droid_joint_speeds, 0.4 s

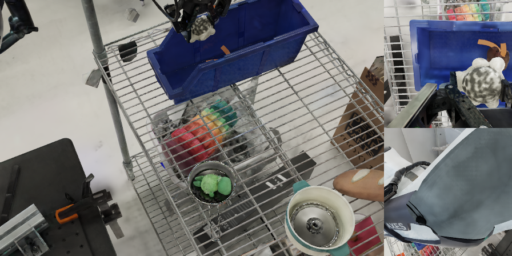R joints 40 49 -13 -74 12 122 111, 648 379 160, 1 1 -100, 100 6 1, 50. Camera 365 -259 904, 20 49 -85, 92 -39 0

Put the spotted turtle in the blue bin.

[-0.02, 0.20, 0.03, 0.04, 0.02, 0.17, 0.16, 0.87]
